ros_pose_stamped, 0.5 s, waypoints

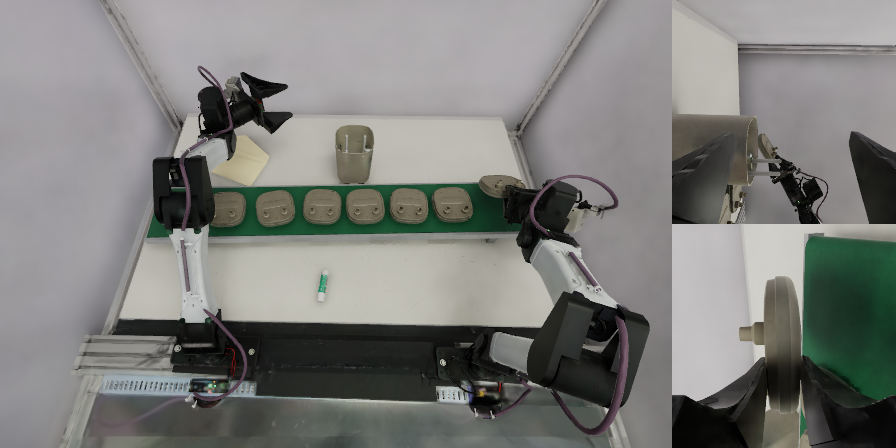R 381 -389 150, 82 -28 -50, -53 -4 -85, 23. L 616 197 211, 69 -73 -2, 3 0 100, 88. Camera -124 11 844, 50 3 -87, 5 -100 -1
right_pose: {position: {x: 0.3813, y: -0.3889, z: 0.1500}, orientation: {x: -0.575, y: 0.648, z: -0.433, w: 0.249}}
right_gripper: {position: 0.0233}
left_pose: {position: {x: 0.6162, y: 0.1970, z: 0.2107}, orientation: {x: 0.659, y: 0.270, z: 0.252, w: 0.655}}
left_gripper: {position: 0.0880}

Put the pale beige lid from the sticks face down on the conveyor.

right_pose: {position: {x: 0.3814, y: -0.3891, z: 0.1131}, orientation: {x: -0.567, y: 0.653, z: -0.435, w: 0.250}}
right_gripper: {position: 0.0147}
left_pose: {position: {x: 0.6162, y: 0.1971, z: 0.2108}, orientation: {x: 0.659, y: 0.269, z: 0.252, w: 0.655}}
left_gripper: {position: 0.0882}
